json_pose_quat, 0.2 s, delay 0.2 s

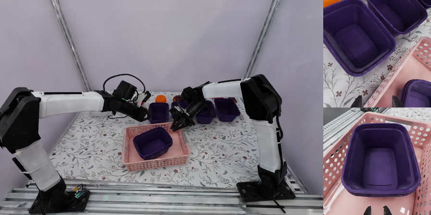R 259 -61 110, -41 74 -53, 88 48 -1, 12. L 325 72 139, 38 -56 -73, -69 -70 17, 32. Camera -225 11 638, 78 -3 -63, -5 -100 -2
{"right": {"position": [0.259, -0.061, 0.110], "rotation": [0.419, -0.449, -0.752, -0.240], "gripper": 0.012}, "left": {"position": [0.325, 0.072, 0.139], "rotation": [0.211, 0.872, -0.325, 0.299], "gripper": 0.032}}

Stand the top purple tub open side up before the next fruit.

{"right": {"gripper": 0.011}, "left": {"position": [0.286, 0.069, 0.139], "rotation": [0.266, 0.811, -0.444, 0.272], "gripper": 0.031}}
